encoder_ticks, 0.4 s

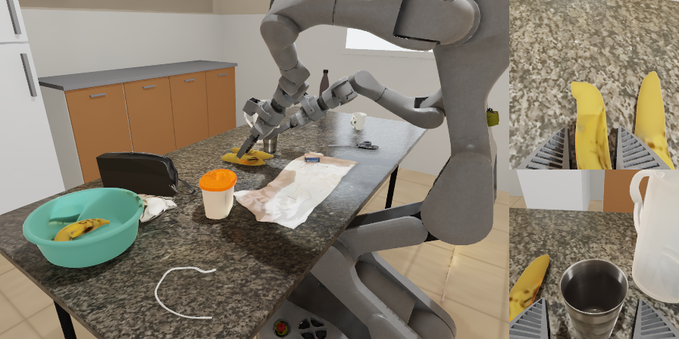R joints -69 -28 -11 -126 61 -59 -46, 601 -185 86, 79 5 -61, 6 -100 0, 88. L joints -28 10 130 -94 -158 -21 52, 631 -6 52, 58 3 -81, 14 -99 6, 46. Camera -111 962 505, 53 -75 -40, -81 -58 0
1261,1726,1925,611,2747,1378,1528,88,1729,2160,3531,981,252,1812,2638,46

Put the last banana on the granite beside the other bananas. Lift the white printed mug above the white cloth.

1150,1728,2109,457,2902,1276,1455,95,1608,2329,3563,775,261,1745,2649,49
